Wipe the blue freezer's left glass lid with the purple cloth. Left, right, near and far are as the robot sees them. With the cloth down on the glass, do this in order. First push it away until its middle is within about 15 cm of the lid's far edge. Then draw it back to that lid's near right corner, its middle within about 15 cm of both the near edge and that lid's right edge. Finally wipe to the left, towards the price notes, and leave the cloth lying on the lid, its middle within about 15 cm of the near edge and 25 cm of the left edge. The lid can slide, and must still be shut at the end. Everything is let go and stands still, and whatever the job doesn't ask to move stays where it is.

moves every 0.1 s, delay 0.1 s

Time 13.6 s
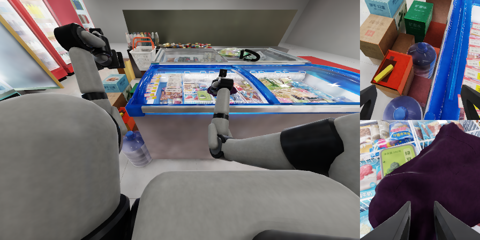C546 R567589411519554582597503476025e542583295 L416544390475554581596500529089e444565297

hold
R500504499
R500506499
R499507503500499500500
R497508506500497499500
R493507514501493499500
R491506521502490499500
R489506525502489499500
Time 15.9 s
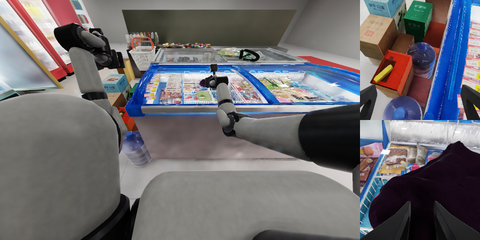C546 R556586437492540591600498510025e552565307 L416544390475554581596500529089e444565297

R502509499
R502509498
R502509497
R502509497
R502509497
R502509497
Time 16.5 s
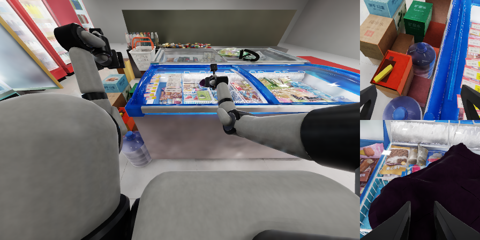C546 R556586437492540591599498510025e552564307 L416544390475554581596500529089e444565297

R502509497
R502510498498499501500
R502512498498498501500
R502511498
R502512497
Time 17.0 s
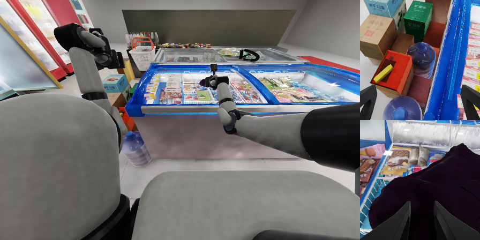C546 R556586437490540591599498511025e552564307 L416544390475554581596500529089e444565297

R502511497
R502512497
R502512497
R502512497
R502512497
R502512497
R502512497 B506501500
R502512497 B511501500
R502512497 B516501500
R502512497 B519501500
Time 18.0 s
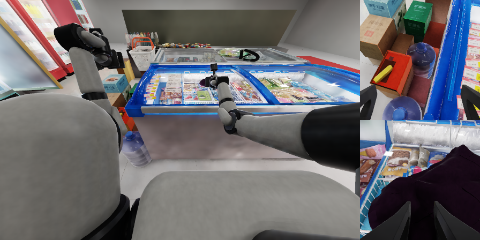C546 R556586438490539591599498512025e553563307 L416544390475554581596500529089e444565297

R502514496497500501500 B520500500
R503511497 B519500500
R503511497 B519500500
R503511497 B519500500
R502511497 B519499500
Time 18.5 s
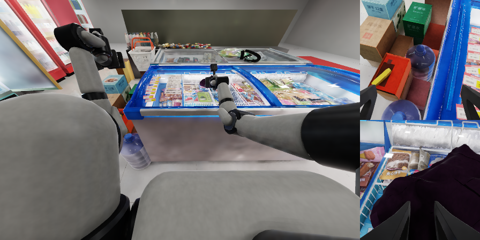C546 R556586437490540591599499512025e553563307 L416544390475554581596500529089e444565297

R502511497 B519499500
R502511497 B519499500
R502511497 B520499500
R502511497 B520499500
R502512497 B520499500
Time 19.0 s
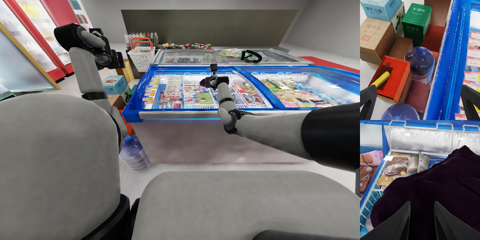C546 R556586438489540591599499512025e553563307 L416544390475554581596500529089e444565297

R503512496 B520499500
R502512496 B519499500
R503512496 B519499500
R502512497 B519499500
R502512497 B519499500
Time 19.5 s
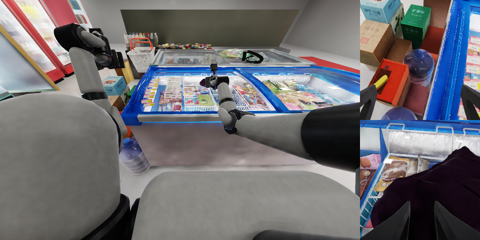C546 R556586438489540591599499512025e553563307 L416544390475554581596500529089e444565297

R502512497 B519499500
R503513496 B519499500
R503512496 B519499500
R503512496 B520499500
R502513496 B520499500
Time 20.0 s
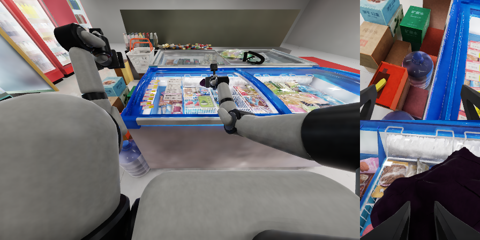C546 R556586438489540591599499512025e553563307 L416544390475554581596500529089e444565297

R502513496 B520499500
R502513496 B520499500
R502513496 B519499500
R502513496497500500500 B519499500
R502513496497500500500 B519499500
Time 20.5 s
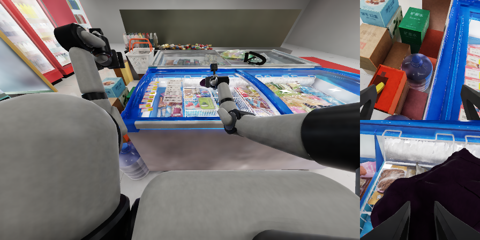C546 R556586438489539591599499512025e553563307 L416544390475554581596500529089e444565297

R502513496497500500500 B519499500
R502513497 B519499500
R502512497 B519499500
R502513496497500500500 B519499500
R502512496497500501500 B520499500
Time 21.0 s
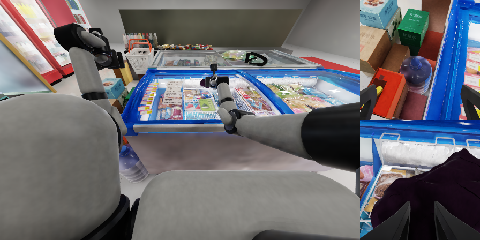C546 R556586438489540591599498512025e553563307 L416544390475554581596500529089e444565297

R502513496497500501500 B520499500
R502512496 B520499500
R502512496 B519499500
R502512496 B519499500
R502512497 B519499500
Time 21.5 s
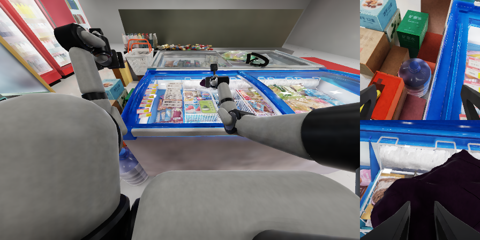C546 R556586438489540591599499512025e553563307 L416544390475554581596500529089e444565297

R502512497 B519499500
R502512497 B520499500
R502512496 B520499500
R502512497 B520499500
R502511497 B519499500
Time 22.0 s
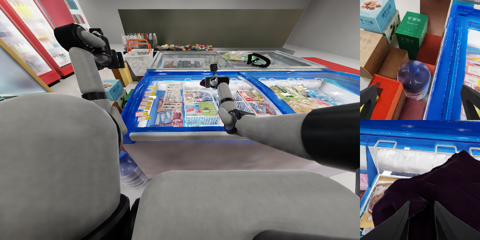C546 R556586438489540591599499513025e553563307 L416544390475554581596500529089e444565297

R502511497 B519499500
R503511497 B519499500
R503511497 B519499500
R503511497 B519499500
R503510497 B519499500
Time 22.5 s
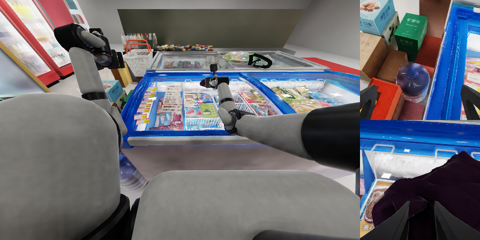C546 R556587438489540591599499513025e553563307 L416544390475554581596500529089e444565297

R503510497 B519499500
R502510497 B519499500
R503510497 B520499500
R502509497 B520499500
R502509497 B520499500
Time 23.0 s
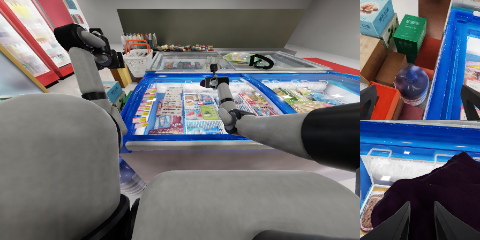C546 R556587437489540591599499513025e553563307 L416544390475554581596500529089e444565297

R502509497 B519499500
R502508497 B519499500
R502508497 B519499500
R501507498 B519499500
R501507498 B519499500
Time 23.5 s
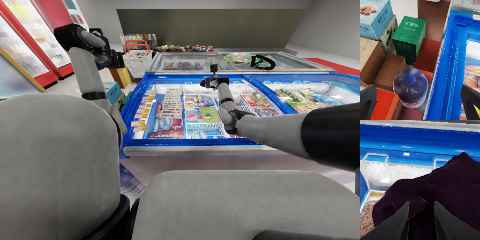C546 R556587437489540591599499512025e553563307 L416544390475554581596500529089e444565296

R501507498 B514499500
R501507498 B510499500
R501506498 B505499500
R501506498
R502506498
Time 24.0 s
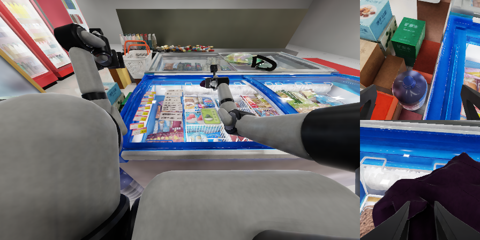C546 R556588437489541591599499512025e553563307 L416544390475554581596500529089e444565297

R502506498
R501505498
R501505498
R502505495496499500500 L500495500
R503506493494497500500 L500490500
R508505485490497499500 L500481500
R512504478486499498500 L500476499
R517503470483499497500e512485492 L499472499
